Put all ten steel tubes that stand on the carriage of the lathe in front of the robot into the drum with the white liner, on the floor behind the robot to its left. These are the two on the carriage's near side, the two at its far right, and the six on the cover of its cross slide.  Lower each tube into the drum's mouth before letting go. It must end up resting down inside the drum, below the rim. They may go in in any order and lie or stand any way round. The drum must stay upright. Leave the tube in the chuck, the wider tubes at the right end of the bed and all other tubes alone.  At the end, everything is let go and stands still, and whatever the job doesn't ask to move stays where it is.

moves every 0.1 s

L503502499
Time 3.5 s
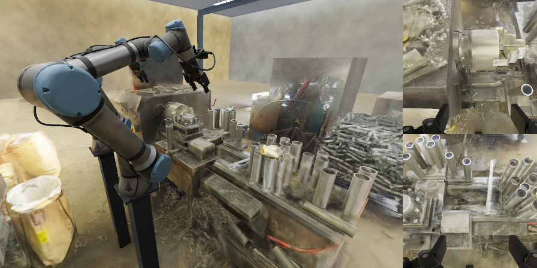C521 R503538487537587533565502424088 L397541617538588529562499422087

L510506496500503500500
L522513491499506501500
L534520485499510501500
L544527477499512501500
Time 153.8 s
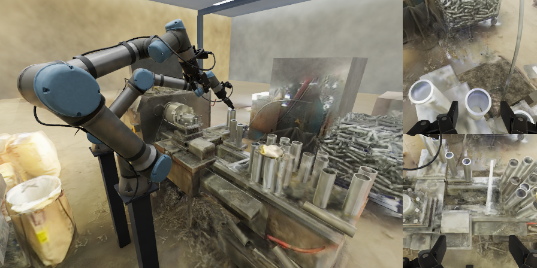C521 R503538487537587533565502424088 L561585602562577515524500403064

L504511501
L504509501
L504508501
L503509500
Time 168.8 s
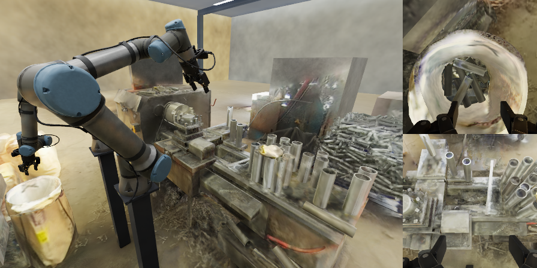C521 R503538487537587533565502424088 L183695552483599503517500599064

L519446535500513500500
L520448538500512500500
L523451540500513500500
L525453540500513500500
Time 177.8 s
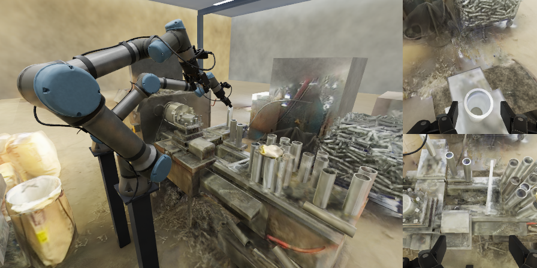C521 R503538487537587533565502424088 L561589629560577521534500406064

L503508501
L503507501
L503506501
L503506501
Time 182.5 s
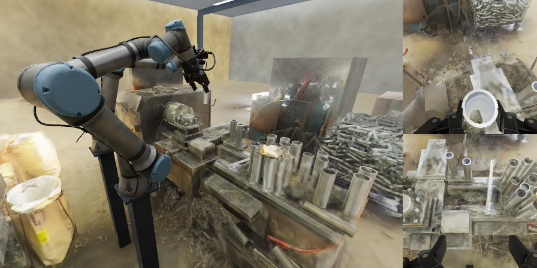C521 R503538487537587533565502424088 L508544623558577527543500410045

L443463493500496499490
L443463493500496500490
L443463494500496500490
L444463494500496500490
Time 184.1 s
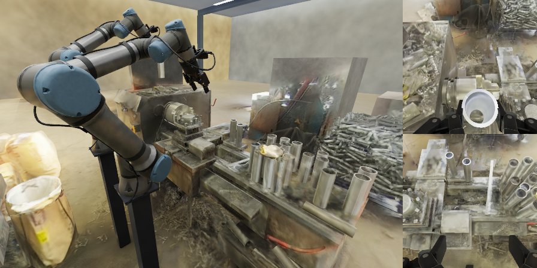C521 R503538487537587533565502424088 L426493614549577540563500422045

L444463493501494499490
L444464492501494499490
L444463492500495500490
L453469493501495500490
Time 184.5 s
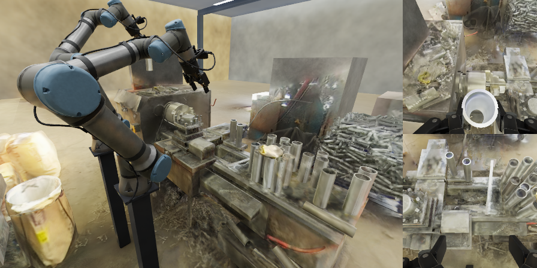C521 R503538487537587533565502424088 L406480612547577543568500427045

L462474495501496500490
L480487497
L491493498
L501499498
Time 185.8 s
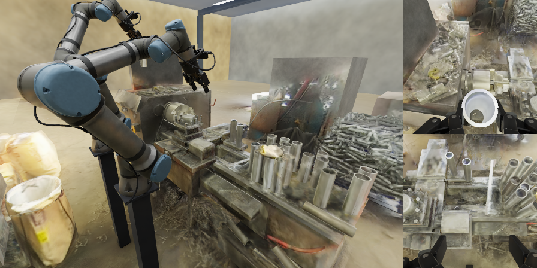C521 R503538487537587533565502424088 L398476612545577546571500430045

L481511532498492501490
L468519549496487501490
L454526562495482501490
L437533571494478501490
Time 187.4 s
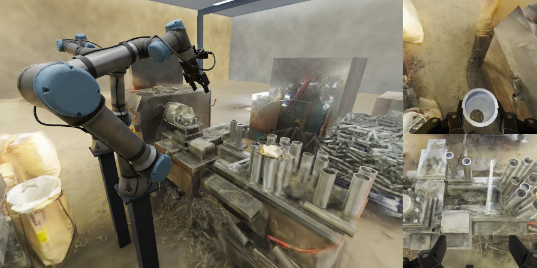C521 R503538487537587533565502424088 L272534660489591539592495538045

L394556449494473497490
L406550453494476497490
L418549443495477497490
L417554429495475497490
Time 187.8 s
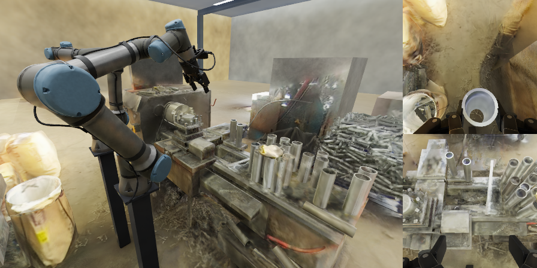C521 R503538487537587533565502424088 L239553641482594528576495564045

L427548434495477497490
L441545432496479497490
L444549421496478496490
L432565390494470495490
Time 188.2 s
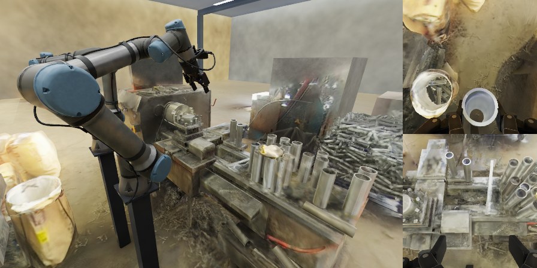C521 R503538487537587533565502424088 L213572612479596516553497585045

L450558397495474495490
L465551406496476495490
L477543418497480496490
L486535433497484496490
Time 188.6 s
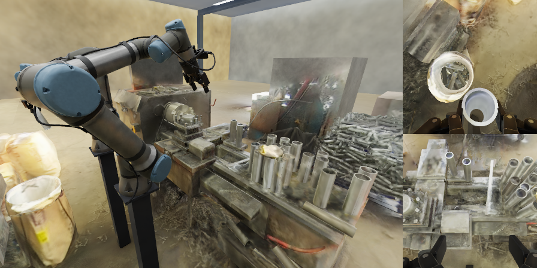C521 R503538487537587533565502424088 L201590578481598506526499597045

L492525450498489497490
L496516470499493498490
L499507487500497499490
L500503497
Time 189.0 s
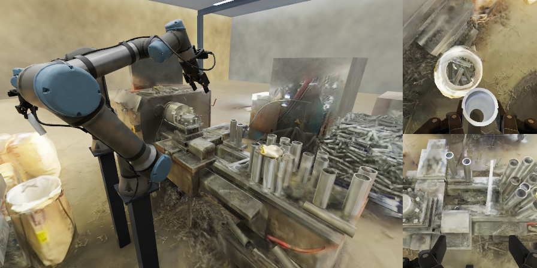C521 R503538487537587533565502424088 L199595568483599503518500598045

hold
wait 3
L497504498
L488514496500499500490
L475530492500498500490
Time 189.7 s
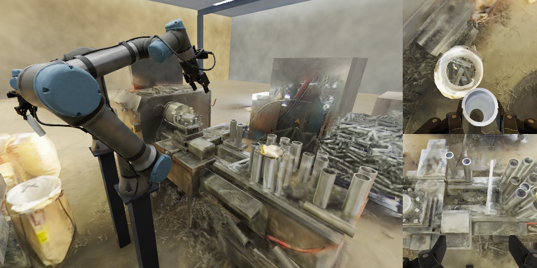C521 R503538487537587533565502424088 L197598567483599503517500599045

L463548487500497500490
L456564482500497500490
L453580479500496500490
L454594477500496500490
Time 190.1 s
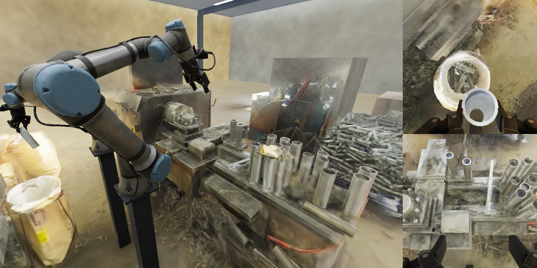C521 R503538487537587533565502424088 L181623561483599503513500599045

L458607475500495500490
L466616474499495500490
L477622475499495500490
L488624477500496500490
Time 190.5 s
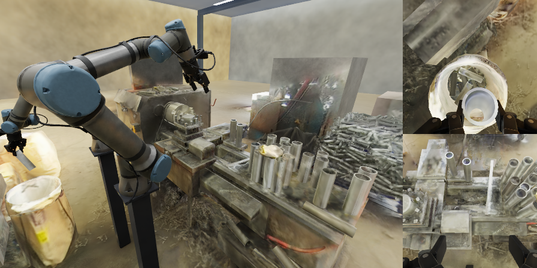C521 R503538487537587533565502424088 L169665552483598501507500600045

L500622479500496500490
L510616482500496500490
L518605486500496500490
L522591489500496500490
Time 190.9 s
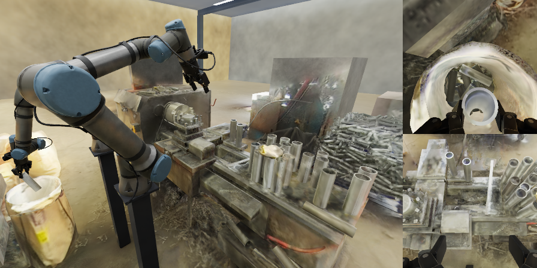C521 R503538487537587533565502424088 L171702546483598500503500600045

L523574493500497500490
L520555495
L513534497500498499490
L506515499
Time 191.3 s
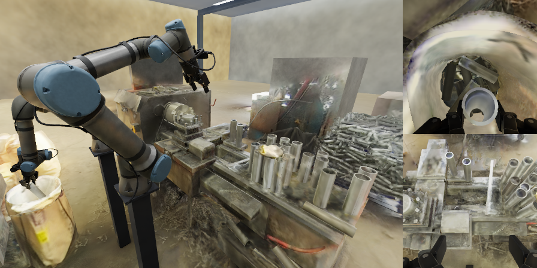C521 R503538487537587533565502424088 L179725544483599500500500600045

L501504500
hold
hold
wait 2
L501499500500500500519
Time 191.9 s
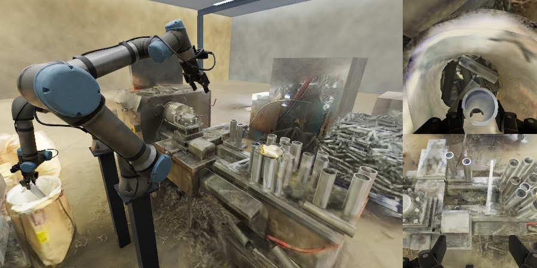C521 R503538487537587533565502424088 L179725544483599500499500600045

L501497500500500500519
L501485501500502500519
L500472501500503501512
L502454507500507501500
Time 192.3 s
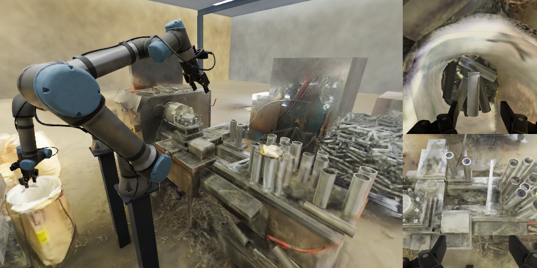C521 R503538487537587533565502424088 L179719544483599500502500600064

L505445513500509500500
L509439522500512500500
L512440527500512500500
L516443534500513500500
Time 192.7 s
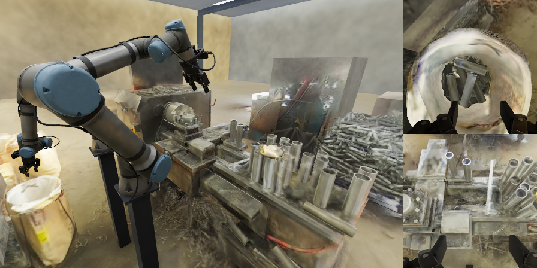C521 R503538487537587533565502424088 L183698552483599502516500599064

L518445536500512500500
L522449540500513500500
L524451541500513501500
L527454543500513500500
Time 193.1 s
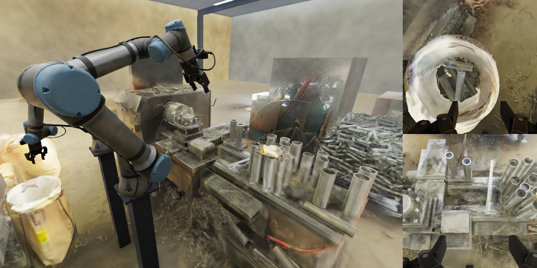C521 R503538487537587533565502424088 L191680566484599505532500595064

L528455543501513500500
L530457543501513500500
L531458543500514501500
L534460542500514500500
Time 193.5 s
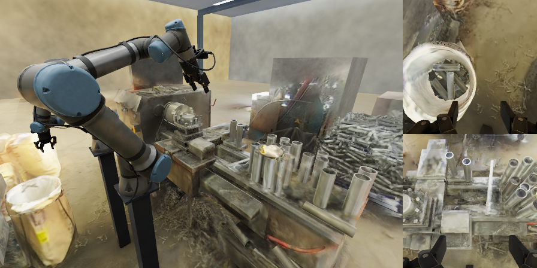C521 R503538487537587533565502424088 L202664582485599508547500588064

L535460542500514500500
L537461541500514500500
L539461541500514501500
L541462539500514500500
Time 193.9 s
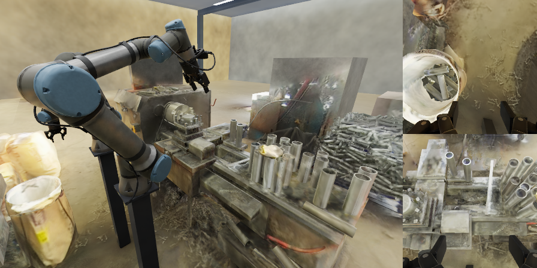C521 R503538487537587533565502424088 L216650597486599511562500579064

L542463538500514500500
L543463537500515500500
L545463536500516500500
L546463534500516500500
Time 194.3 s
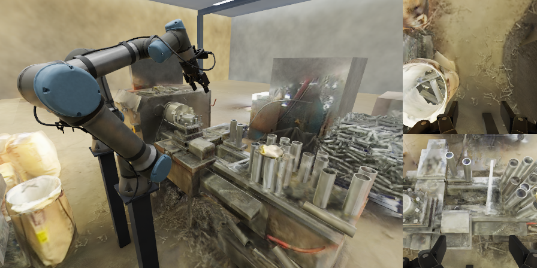C521 R503538487537587533565502424088 L232637610489599513576500565064

L547464532500515500500
L549464530500515500500
L550464529500516500500
L551464527501516500500
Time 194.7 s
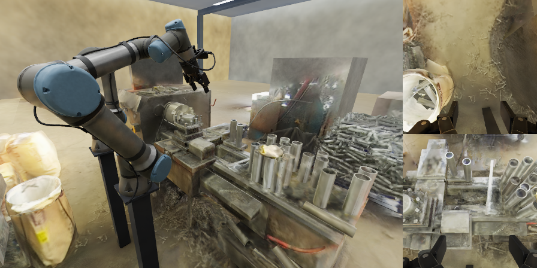C521 R503538487537587533565502424088 L249624621492599515587500549064

L552465526501516501500
L552464524502516501500
L554465522502517501500
L554464519504517501500
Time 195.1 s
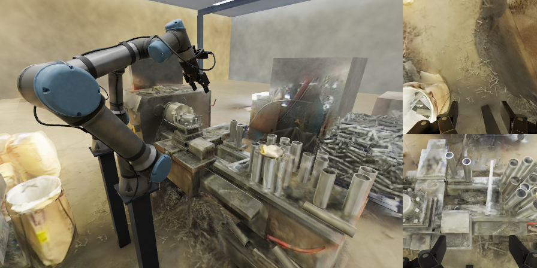C521 R503538487537587533565502424088 L269611630494598518595500530064

L554464518504517501500
L555464516505517501500
L556464515505517501500
L556464512506517501500
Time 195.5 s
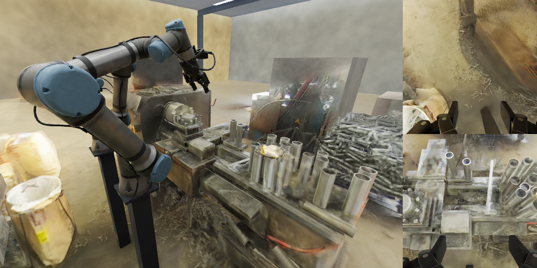C521 R503538487537587533565502424088 L289598635498597525600500509064

L556464510506517501500
L557464507506518500500
L558463506507518500500
L558464504507518499500
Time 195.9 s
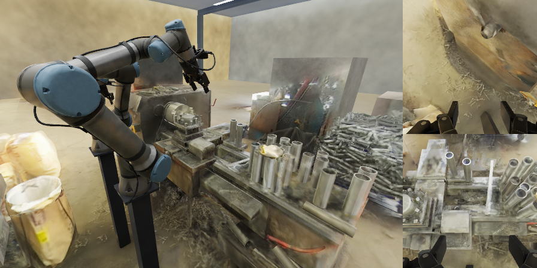C521 R503538487537587533565502424088 L310585638505595532599500486064

L558464502507518499500
L557464500507519498500
L557464498507519498500
L558464496507519498500
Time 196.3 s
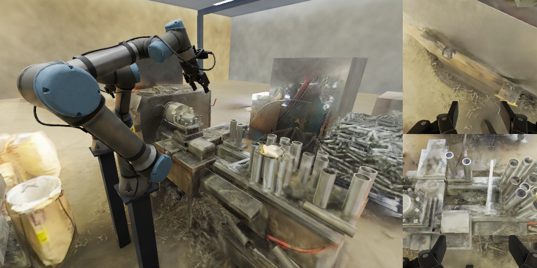C521 R503538487537587533565502424088 L331572638515591538593500463064

L558464494506519498500
L558464492506519497500
L557464491506519496500
L558464490505519496500
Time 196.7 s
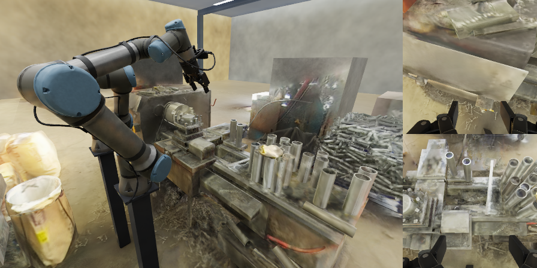C521 R503538487537587533565502424088 L352559635528587539582500442064

L557464490505520497500
L558464489504520497500
L557465488504520497500
L557465488502520497500
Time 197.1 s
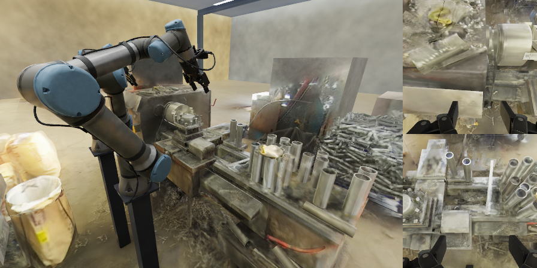C521 R503538487537587533565502424088 L373546631541584535564500424064

L556465488502520497500
L557465489501521497500
L557465488501521498500
L548471491501518499500
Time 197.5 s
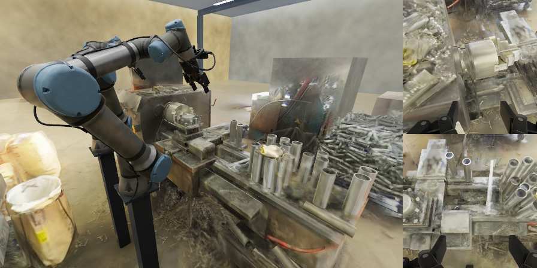C521 R503538487537587533565502424088 L394533627551582524542500409064

L539476492501514499500
L521488496500507499500
L509495498500503500500
hold
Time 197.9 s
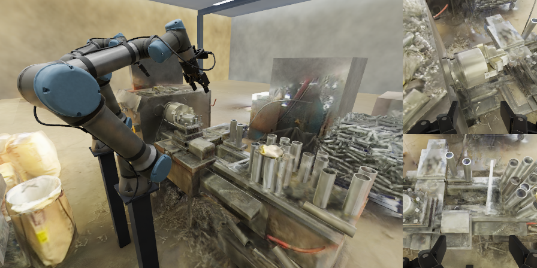C521 R503538487537587533565502424088 L401529625554582520534500406064

hold
hold
hold
L502500502
L510500509499501501500
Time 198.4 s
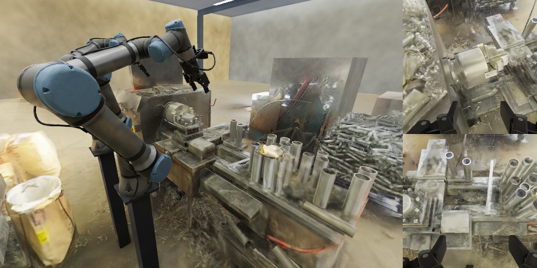C521 R503538487537587533565502424088 L402529626554582520534500406064

L521500519498502502500
L537502528498504503500
L553506535498504503500
L574512538499505503500
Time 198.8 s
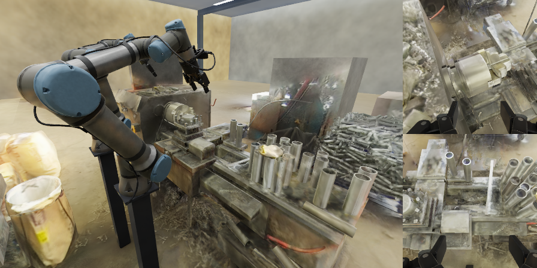C521 R503538487537587533565502424088 L416530636552584515530499405064

L594520536499505504500
L617530528500505504500
L636541514500504503500
L652552494501504501500
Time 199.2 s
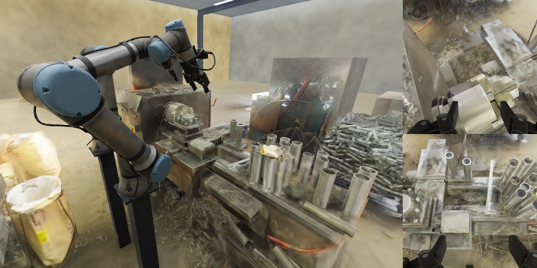C521 R503538487537587533565502424088 L460542645549586512524500403064

L600537489
L604542474501503500500
L619552455501503499500
L605547457500503499500
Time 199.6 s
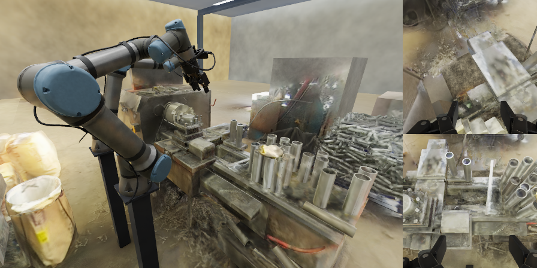C521 R503538487537587533565502424088 L503559633550586511520501402064

L596550445500502498500
L599557429501502497500
L587550434501502498500
L571548432500502498500
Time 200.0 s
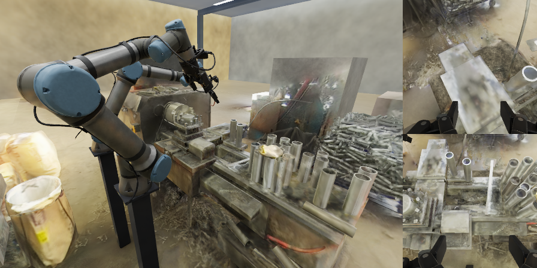C521 R503538487537587533565502424088 L535577611553584511518502402064

L567549425499502497500
L578562403499502496500
L553548424500501497500
L530530452
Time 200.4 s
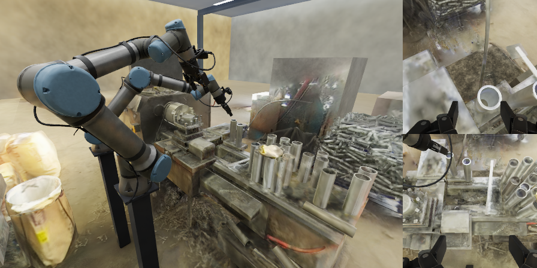C521 R503538487537587533565502424088 L556594584556582509516500401064

L512514479
L503504496
hold
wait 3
L501505500
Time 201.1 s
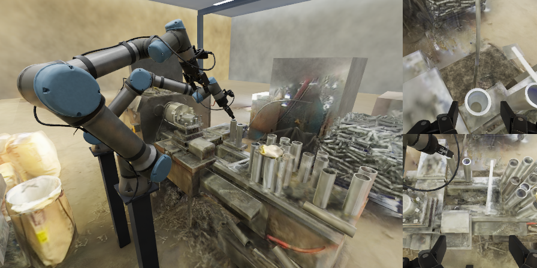C521 R503538487537587533565502424088 L560597579556582509515500401064

L502509501
L503511501
L503511500
L503510500
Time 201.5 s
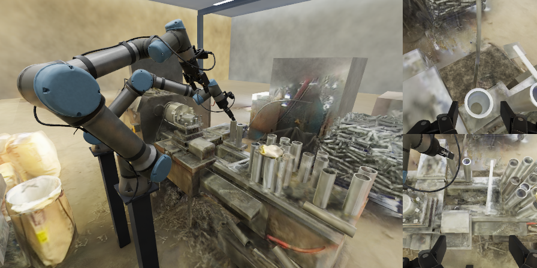C521 R503538487537587533565502424088 L560601579556582509515500401064

L503508500
L503507500
L502506500
L502506500
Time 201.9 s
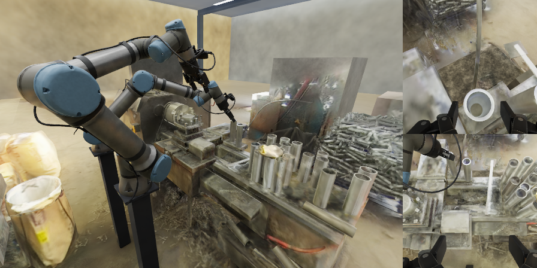C521 R503538487537587533565502424088 L561603579556582509515500401064

L502505500
L502506500
L502504500
L501504500
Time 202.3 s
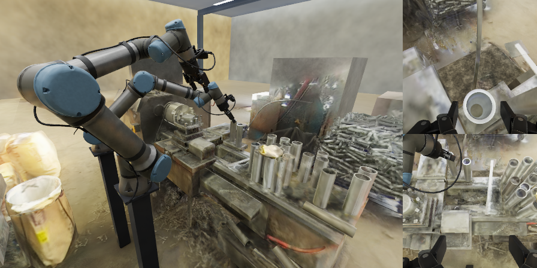C521 R503538487537587533565502424088 L562605579556582509515500401064

L501503500
L501504500
L501504500
L501503500
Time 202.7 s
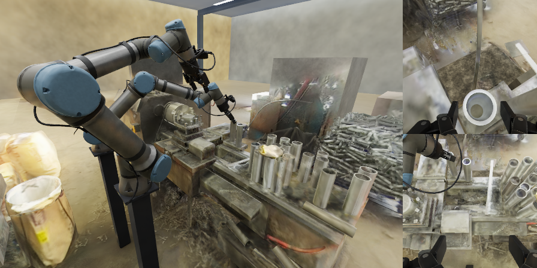C521 R503538487537587533565502424088 L562606580556582509515500401064

L501503500
L501503500
L501503500
L501503499
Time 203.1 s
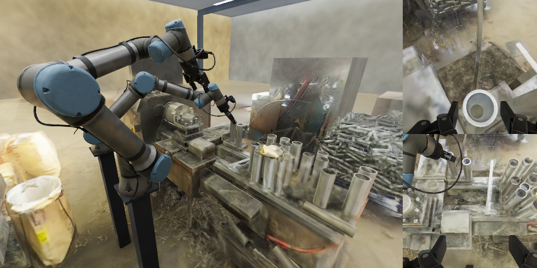C521 R503538487537587533565502424088 L563607580556582509515500401064

L501503499
L501502500
L501502500
L501502500
